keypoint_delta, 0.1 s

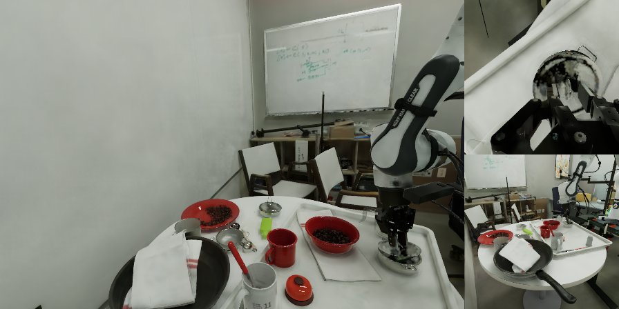R 449 427 531, 4 98 -21, -95 -3 -32, 30. Camera 497, -2 24 97, 100 7 0

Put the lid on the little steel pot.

R501482498503499501495499498
